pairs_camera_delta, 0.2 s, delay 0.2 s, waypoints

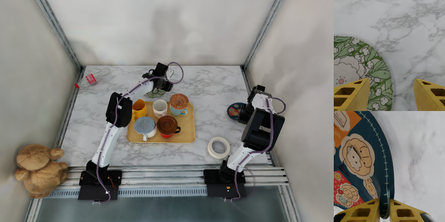R 413 49 1014, 2 44 90, -38 83 -40, 8. L -4 -165 1143, 30 -5 95, 86 45 -25, 44. Camera 951, 0 -52 -85

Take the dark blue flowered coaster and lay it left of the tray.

R: position x=+2 y=-76 z=-86 rotation rx=-1.3 ry=-0.3 rz=+0.3 grip=-8 | L: position x=+37 y=-22 z=-98 rotation rx=+10.6 ry=+6.9 rz=+1.7 grip=+13
